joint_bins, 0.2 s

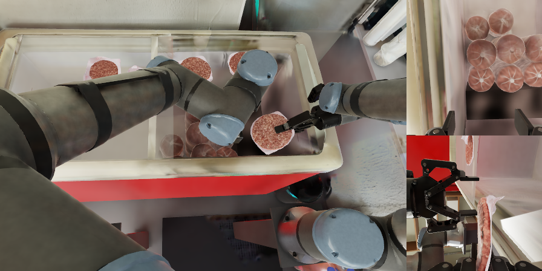R joints -104 -108 -132 -85 153 -58, 301 -263 71, -15 95 -26, 4 -25 -97, 12. L joints -128 -106 -115 -48 90 -125, 331 -119 41, 1 0 -100, 100 -5 1, 70. Camera 56 41 722, 35 -10 -93, -10 -99 7

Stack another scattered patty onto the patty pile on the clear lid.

130 118 138 149 133 150 35 128 128 128 128 128 128 204
